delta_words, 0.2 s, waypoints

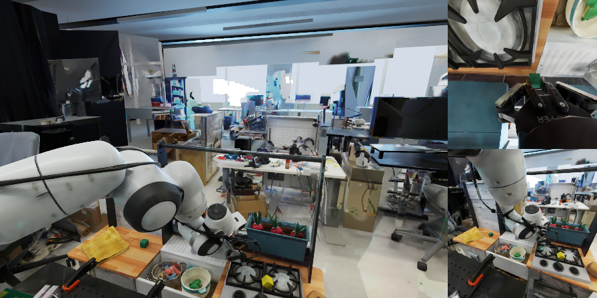R 39 682 830, 18 84 51, -96 4 27, 30. Camera 840, 0 26 97, 100 0 0

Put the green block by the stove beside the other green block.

R left 40 up 57 near 36 tipnear 1 ccw 12 close 30
